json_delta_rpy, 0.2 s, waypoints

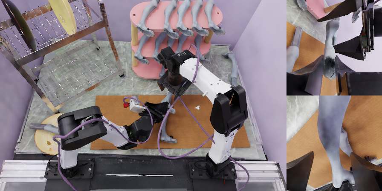R 319 -126 133, 21 -14 -97, -66 -75 -4, 70. L 254 -95 139, 92 -38 -7, -7 -35 93, 21. Camera -184 19 944, 52 -2 -86, 0 -100 3

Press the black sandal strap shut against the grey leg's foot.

{"right": {"position": {"x": -13.4, "y": 0.9, "z": -4.1}, "rotation": {"roll": 3.1, "pitch": 4.8, "yaw": -1.4}, "grip": 0.82}, "left": {"position": {"x": -0.1, "y": -0.7, "z": 4.1}, "rotation": {"roll": -1.5, "pitch": 0.1, "yaw": 0.0}, "grip": 0.00}}
